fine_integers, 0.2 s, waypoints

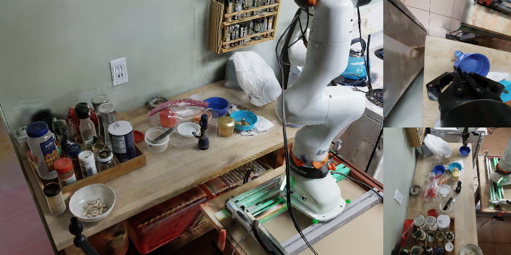R 302 -311 45, -2 9 -100, -17 98 10, 6. Camera -549 781 915, 68 -42 -60, -53 -85 0
30199,-31090,4450,2614,-31168,-1494,612

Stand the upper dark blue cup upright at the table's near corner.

30703,-31508,4279,2602,-31287,-1213,0
